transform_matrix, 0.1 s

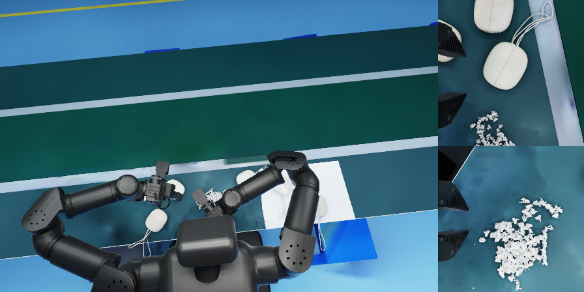R 183 -34 52, 0 -1 -100, 55 -84 1, 28. L 287 163 128, 0 0 -100, -20 -98 0, 53. Camera 51 -48 1270, 37 -2 -93, -11 -99 -2
right matrix: 0.836 0.549 0.002 0.183 0.549 -0.836 -0.007 -0.034 -0.002 0.007 -1.000 0.052; gripper: 0.028
left matrix: 0.979 -0.202 0.002 0.287 -0.202 -0.979 -0.004 0.163 0.003 0.004 -1.000 0.128; gripper: 0.053

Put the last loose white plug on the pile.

right matrix: 0.814 0.580 -0.005 0.163 0.580 -0.814 -0.008 -0.036 -0.009 0.003 -1.000 0.046
